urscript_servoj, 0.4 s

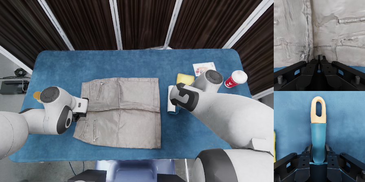R joints 14 24 -18 -132 17 155 30, 517 -304 24, 0 0 -100, -100 7 0, 26. L joints 19 13 -10 -152 9 165 46, 413 304 25, 0 0 -100, -100 0 0, 1. Camera 256 -17 861, 34 1 -94, 5 -100 1
servoj([0.2374, 0.4269, -0.3060, -2.3093, 0.3048, 2.7032, 0.5314]) # right
rq_move(178) # right
servoj([0.3326, 0.2197, -0.1690, -2.6609, 0.1488, 2.8731, 0.8085]) # left
rq_move(251) # left

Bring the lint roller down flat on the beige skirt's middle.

servoj([0.3316, 0.2573, -0.3769, -2.3558, 0.1827, 2.5898, 0.6617]) # right
rq_move(255) # right
servoj([0.3218, 0.2402, -0.1550, -2.6612, 0.1585, 2.8919, 0.7781]) # left
rq_move(255) # left
